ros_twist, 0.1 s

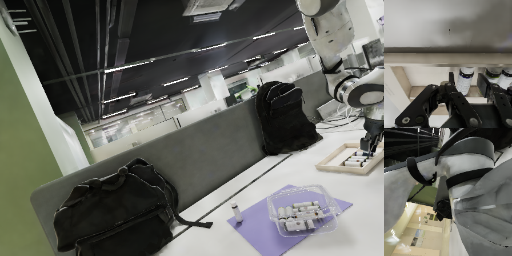R 428 -322 27, 40 -5 -91, 12 99 0, 40. Camera 48 597 431, 89 -46 -5, -44 -81 -37

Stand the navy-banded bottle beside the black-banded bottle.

twist: {linear: {x: -0.001, y: 0.000, z: -0.003}, angular: {x: 0.00, y: 0.00, z: 0.00}}
gripper: {position: 0.040}
